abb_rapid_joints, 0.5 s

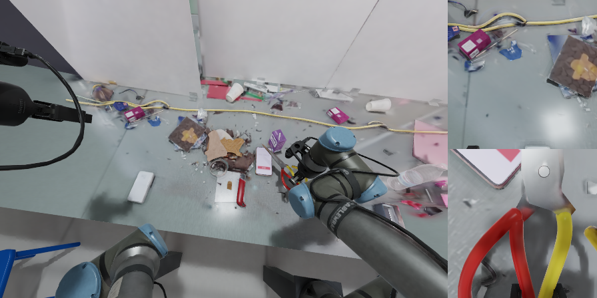R joints -62 -90 -128 -54 91 -14, 419 -270 86, 0 0 -100, 68 -73 0, 24. L joints -46 -53 -109 -85 72 41, 374 407 439, 51 2 -86, -1 -100 -3, 88. Camera 150 0 764, 49 6 -87, 13 -99 0
T_ROB_R: MoveAbsJ [-61.6,-90.3,-127.7,-53.6,90.6,-14.3], vmax, fine, tool0;
T_ROB_R: g_MoveTo 24.2;
T_ROB_L: MoveAbsJ [-46.1,-52.8,-109.3,-84.7,71.6,41.2], vmax, fine, tool0;
T_ROB_L: g_MoveTo 87.6;

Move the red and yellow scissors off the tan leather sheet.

T_ROB_R: MoveAbsJ [-74.4,-84.3,-141.7,-45.7,89.7,-35.6], vmax, fine, tool0;
T_ROB_R: g_MoveTo 0.0;
